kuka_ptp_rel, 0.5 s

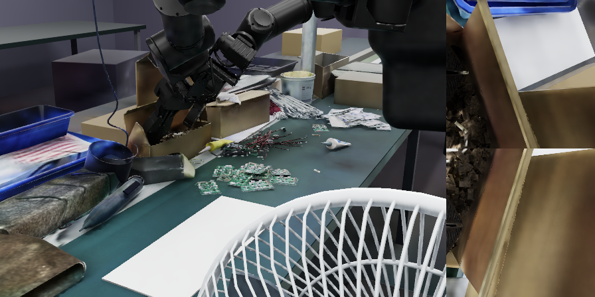R joints -81 -22 101 -91 -123 17 -66, 547 -15 75, 56 -3 -83, 20 -96 17, 2. L joints 77 137 54 -104 119 18 43, 555 147 73, 56 -3 -83, -32 -93 -18, 2. Camera -206 1145 460, 46 -83 -32, -87 -49 0

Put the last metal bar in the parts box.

R: PTP_REL {A1 -1.28, A2 -9.12, A3 -2.43, A4 -15.74, A5 -6.15, A6 -0.73, A7 -8.05}
R: GRIP(26.6)
L: PTP_REL {A1 -4.67, A2 -5.43, A3 1.25, A4 -14.68, A5 7.52, A6 1.07, A7 9.78}
L: GRIP(26.5)
